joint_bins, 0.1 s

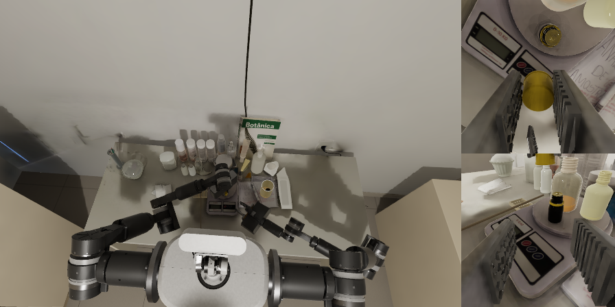R joints -77 52 30 -116 2 15 28, 365 -75 101, 55 80 -25, 83 -56 0, 38. L joints -121 -109 155 -91 -23 116 -121, 423 4 147, 2 -4 -100, 70 -71 5, 21. Camera -87 -42 1415, 50 2 -86, 7 -100 1

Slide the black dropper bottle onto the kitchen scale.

128 128 128 128 128 128 128 120 130 125 131 140 135 109 146 26
